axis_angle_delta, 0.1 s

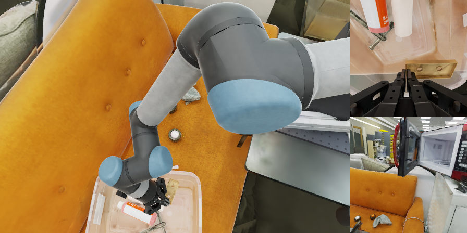R 394 470 163, -52 0 -86, -1 -100 1, 2. Camera 317 577 1102, 15 -41 -90, -94 -34 0

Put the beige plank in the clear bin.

position: -2.6 3.4 -9.8; rotation: -0.15 0.98 0.13 0.3; gripper: 0.0
